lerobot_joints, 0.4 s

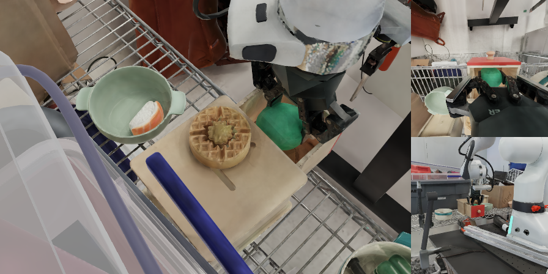R joints -7 40 -3 -109 2 149 -11, 618 -107 72, 0 -1 -100, -1 100 -1, 53. Camera 877 25 569, -29 -34 -89, -74 67 -1
{"j1.pos": -7.0, "j2.pos": 40.0, "j3.pos": -2.8, "j4.pos": -108.6, "j5.pos": 1.6, "j6.pos": 148.6, "j7.pos": -11.0, "grip.pos": 61}

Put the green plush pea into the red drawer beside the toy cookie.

{"j1.pos": -7.3, "j2.pos": 40.1, "j3.pos": -2.5, "j4.pos": -108.6, "j5.pos": 1.9, "j6.pos": 148.7, "j7.pos": -11.2, "grip.pos": 16}
